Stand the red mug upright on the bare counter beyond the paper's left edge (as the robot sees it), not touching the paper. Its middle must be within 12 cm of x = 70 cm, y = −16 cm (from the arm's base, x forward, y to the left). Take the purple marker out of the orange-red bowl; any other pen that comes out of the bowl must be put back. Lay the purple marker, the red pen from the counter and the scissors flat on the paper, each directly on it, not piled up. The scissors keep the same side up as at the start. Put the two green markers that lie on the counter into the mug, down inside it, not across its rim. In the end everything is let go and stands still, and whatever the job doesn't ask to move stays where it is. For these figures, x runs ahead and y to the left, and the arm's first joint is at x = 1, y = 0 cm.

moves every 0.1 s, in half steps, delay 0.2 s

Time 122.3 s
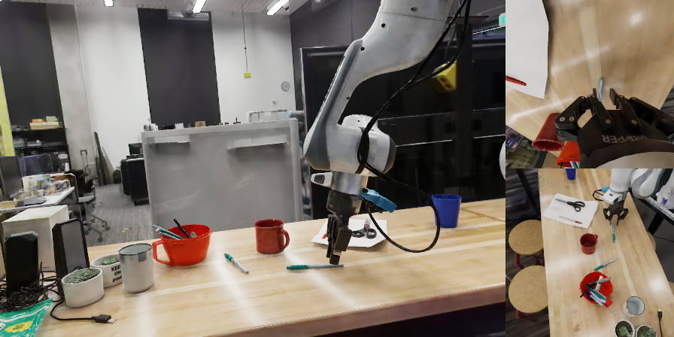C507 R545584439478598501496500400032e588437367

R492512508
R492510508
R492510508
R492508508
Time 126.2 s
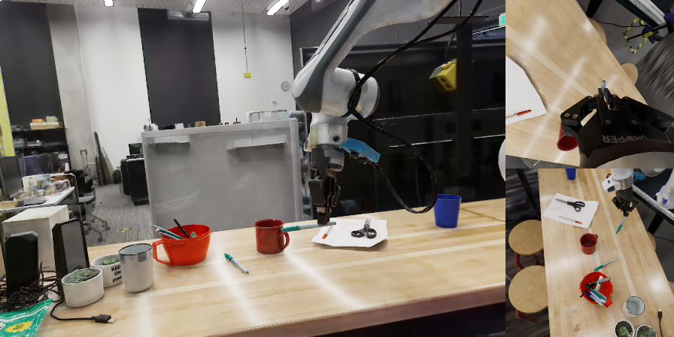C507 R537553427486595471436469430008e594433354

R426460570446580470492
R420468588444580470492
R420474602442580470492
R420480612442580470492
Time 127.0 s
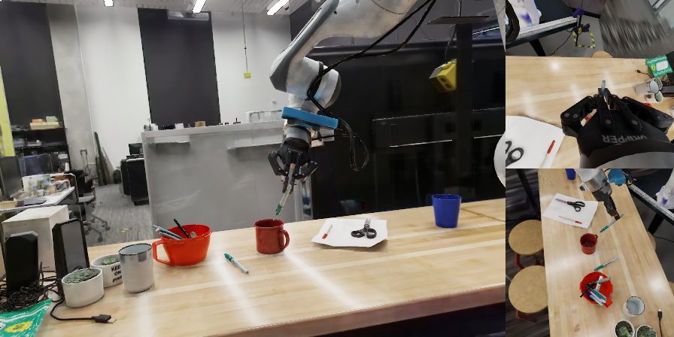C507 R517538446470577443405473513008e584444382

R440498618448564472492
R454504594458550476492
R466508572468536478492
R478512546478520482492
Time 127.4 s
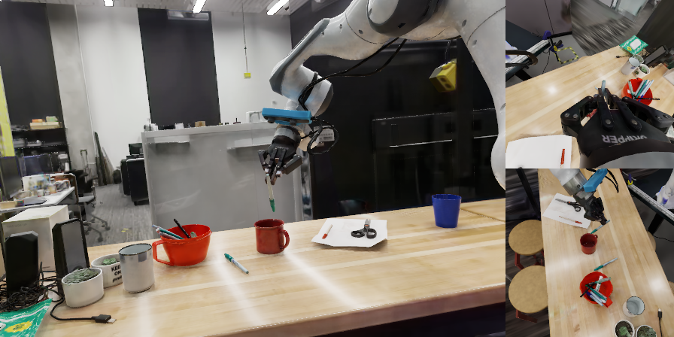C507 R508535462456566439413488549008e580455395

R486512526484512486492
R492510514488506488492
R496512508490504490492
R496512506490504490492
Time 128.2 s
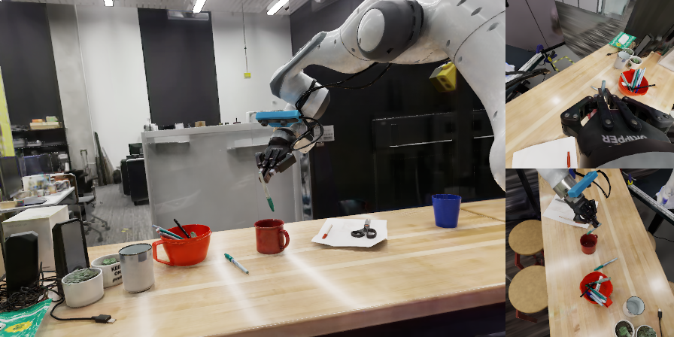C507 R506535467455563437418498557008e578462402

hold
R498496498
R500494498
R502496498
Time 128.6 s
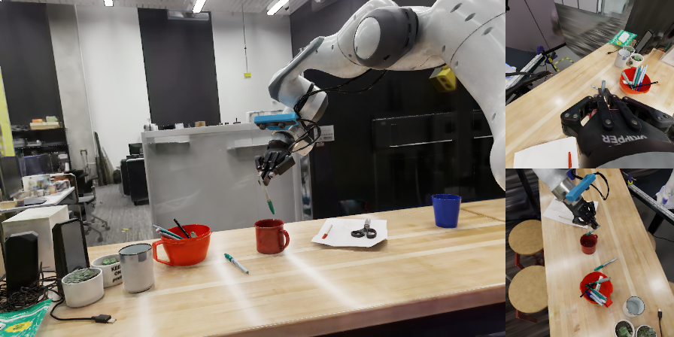C507 R505537468456563436418500557008e577464403

R504498498
R504498496
R502498496
R502498496
R502498496
R502498496
R502518494
R502540494
R502568494
R500592498
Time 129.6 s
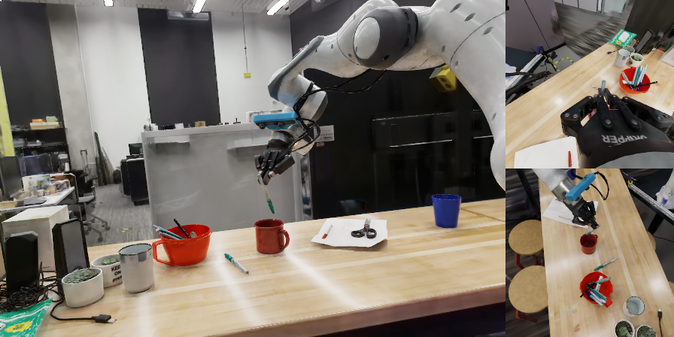C507 R505537468456563436418501557008e577464403

R498608504
R496614506
R496600506506498502492
R494582508506498502492
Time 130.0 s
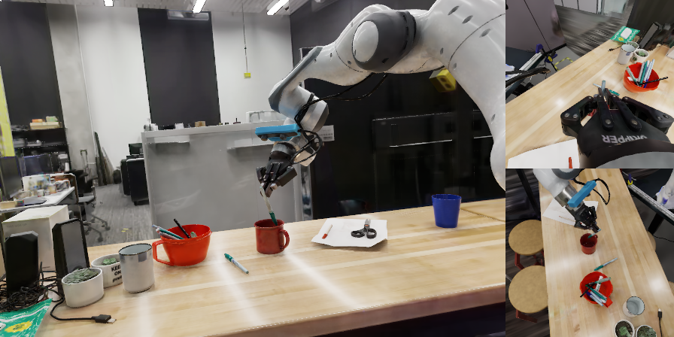C507 R506547466456562435418502558008e577466404

R494562508506498504492
R494550510508498504492
R494536510508498504492
R494528510508498502492
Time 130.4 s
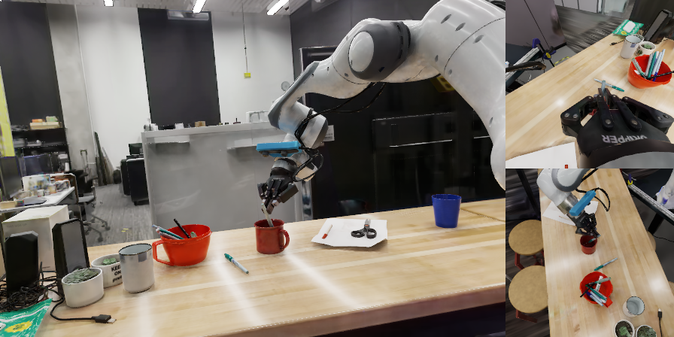C507 R506557466456562435418503557008e575469406

R494522510506498502492
R494520510506498502492
R494520510506498502492
R494520510506498502492
R494518508506498502492
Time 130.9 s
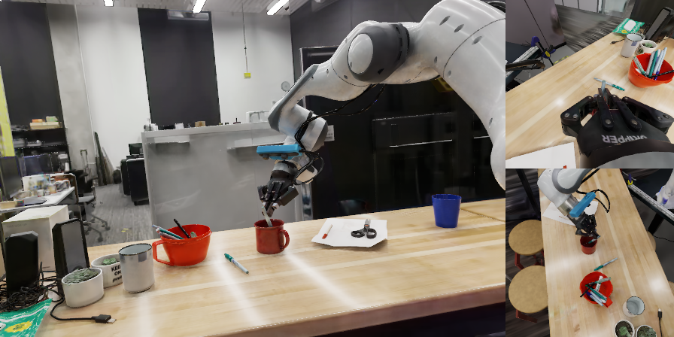C507 R506559466456562435418502557008e575470407

R496514506
R498506504
hold
hold
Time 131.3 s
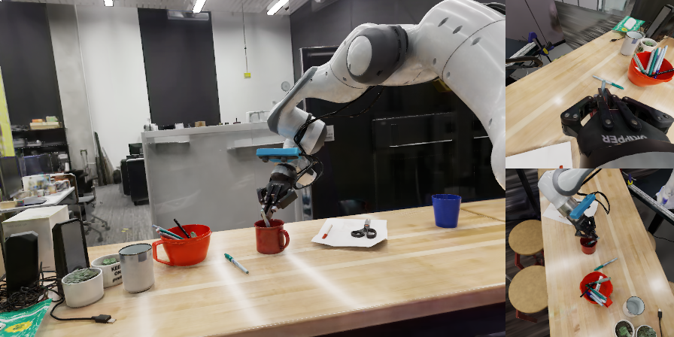C507 R505561467456563436418500557008e575470407

hold
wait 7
R502498498498500500524
R502498498498500500524
R506480506502500500523
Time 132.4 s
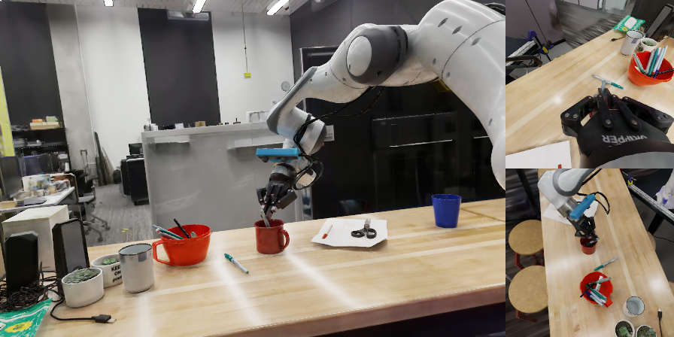C507 R505561467456564437418500557009e575470407

R512462512504498500514
R514450516522484498507
R516444514538472498500
R506456500554460496500
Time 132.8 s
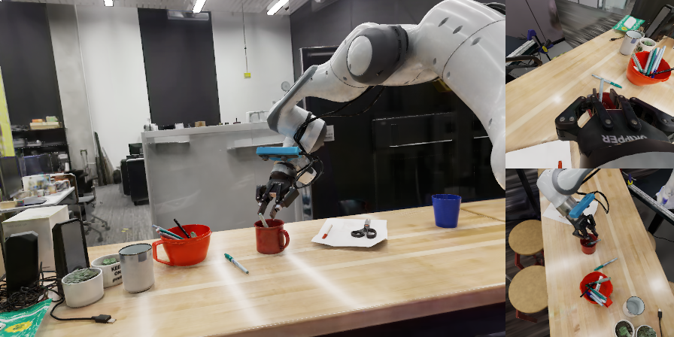C507 R506559469457566438417498555032e575469406

R494472488564456496500
R480498464570452496500
R476516442570450496500
R472536418570450496500
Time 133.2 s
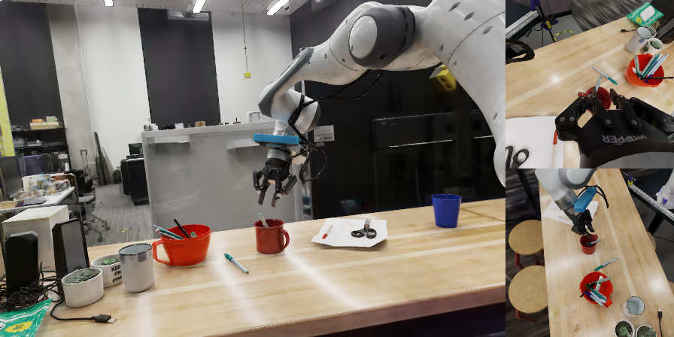C507 R505553473470583453407486535032e573461399

R472546404570450496500
R474550398570450496500
R480550398570450496500
R486548404570450496500
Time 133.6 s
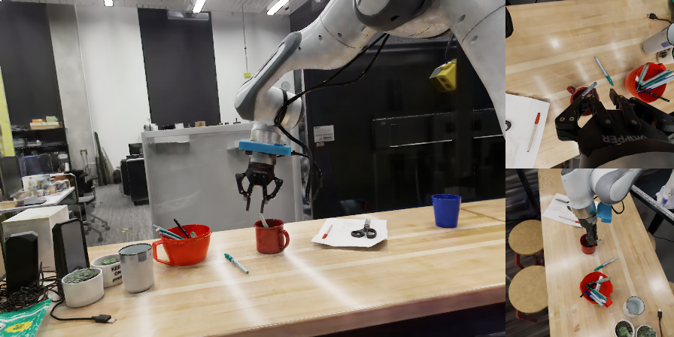C507 R496559465481596481402481504032e571451385

R488550410568450496500
R492550420568450496500
R496550430566454496500
R500554442554464498500
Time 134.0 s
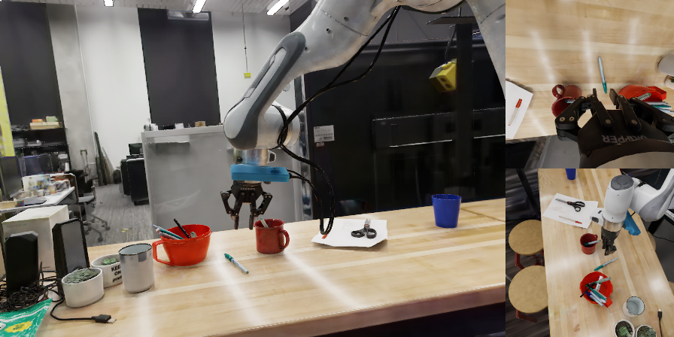C507 R489567454484598513405489471032e570445374

R502556450540472500500
R506554466522486502500
R506554482510496504500
R506538496
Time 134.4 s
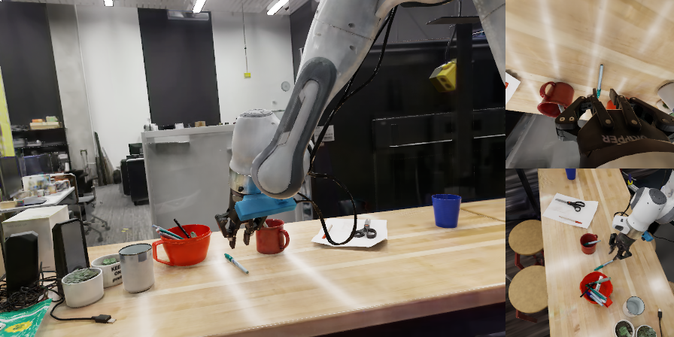C507 R487575446481592535412500452032e567444370

R506524502
R506512504
R504504504
R504502502
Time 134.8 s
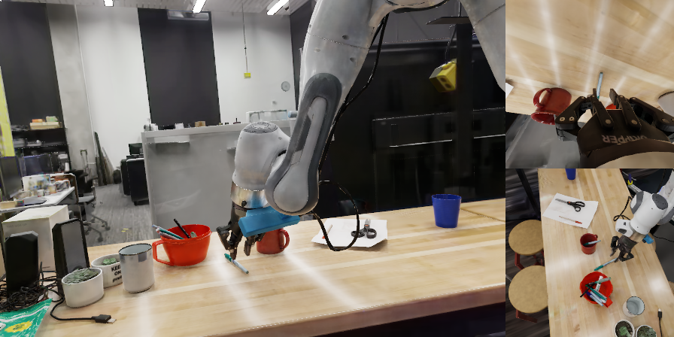C507 R487579445480591536413500451032e563446370

R504502502
R504504502
R504506500
R504506498
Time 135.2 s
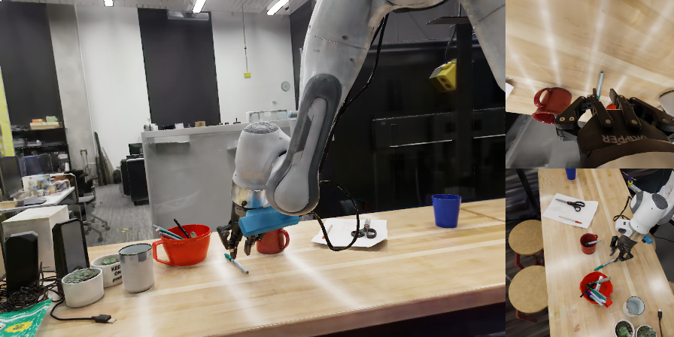C507 R488579446480591536412500452032e563446369

R504504498
R502502498
hold
hold
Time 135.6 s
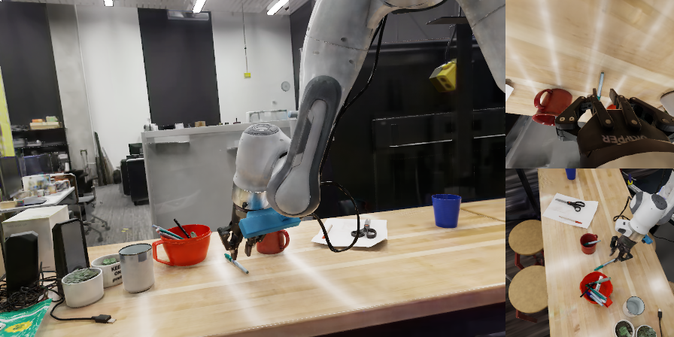C507 R488580446480591536412500453032e562447369

hold
R504508496
R506520494500502498500
R506528496
R502532496
R500532500
R498530502
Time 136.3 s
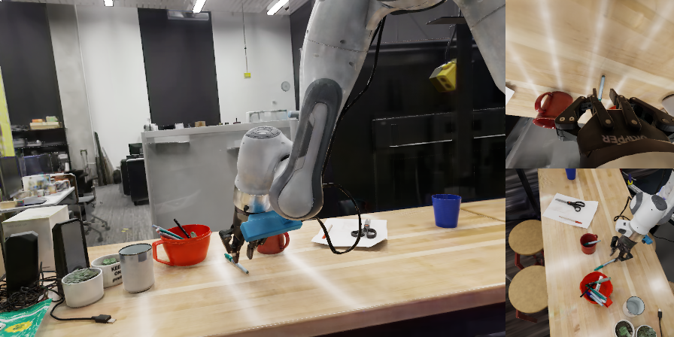C507 R489583445481591536412500453032e561447369

R498520504
R496512506
R494504506
R494500506
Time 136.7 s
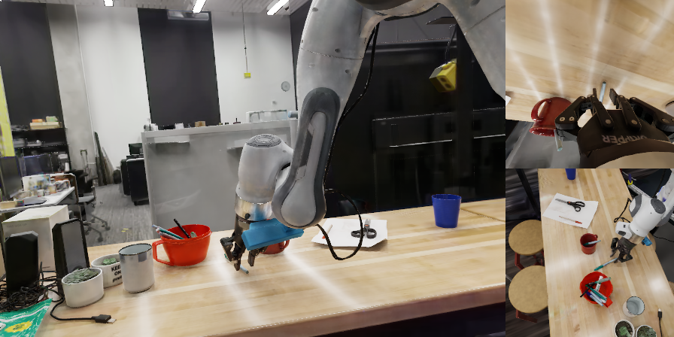C507 R489586444481591536411500454032e558449370

R494500508
R494500508
R494500508
R494500506
R496500504
hold
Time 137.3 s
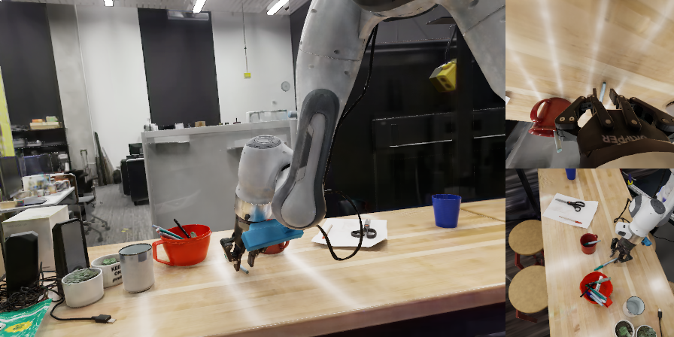C507 R489586444481591536411500454032e558449370

hold
hold
hold
hold
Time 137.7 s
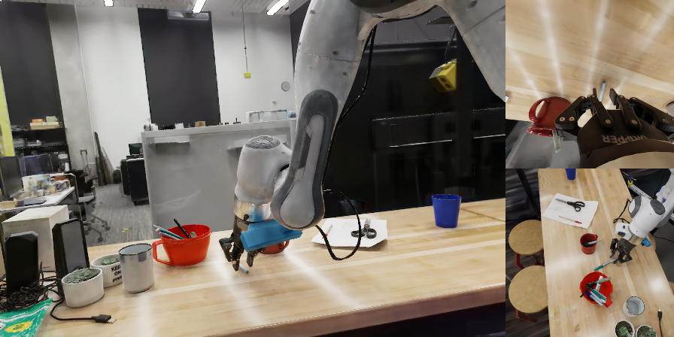C507 R489586445481591536411500453032e557450370

R502500500500500500468
R502502500500500500468
R502502500500500500471
R500502500500500500480
R500476498500500500488
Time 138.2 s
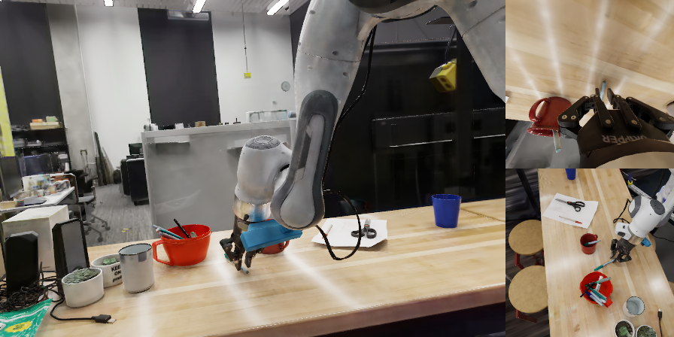C507 R489586445481591537411500454012e557450370

R500452498500500500493
R492416494486510502493
R486386490474522502493
R480350490454534502493
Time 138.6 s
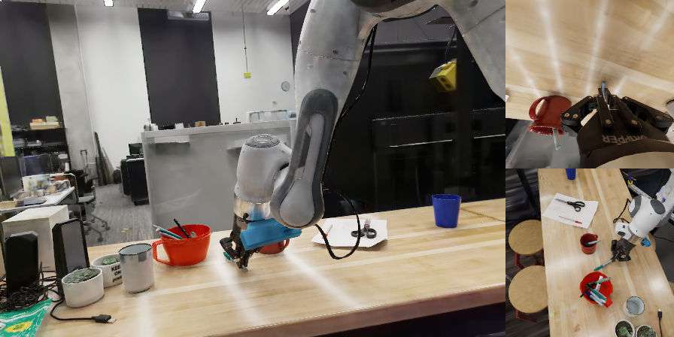C507 R488585445481591537411500454008e559449370

R478324492442540502493
R488320498434542504493
R494328506430542506493
R510356520428544508493
